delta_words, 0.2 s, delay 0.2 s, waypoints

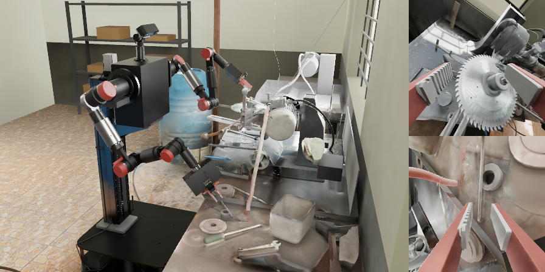R 56 795 1426, 55 83 1, -80 53 -29, 23. L 247 476 2088, 73 63 -28, -3 -38 -92, 70. Camera 853, 0 34 94, 100 0 0

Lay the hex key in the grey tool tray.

R right 28 down 40 away 2 cw 1 open 1
